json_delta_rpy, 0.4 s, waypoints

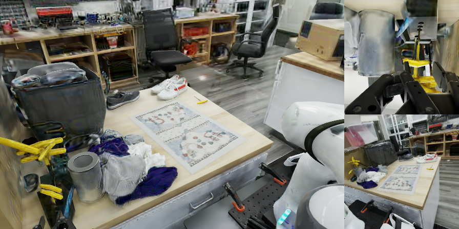R 313 628 118, 94 -19 -29, 19 98 -1, 38. Camera -142 538 657, 72 -44 -53, -52 -85 0

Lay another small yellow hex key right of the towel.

{"arm": {"position": {"x": 60.9, "y": -3.5, "z": -46.2}, "rotation": {"roll": 0.5, "pitch": 0.3, "yaw": 0.6}}}
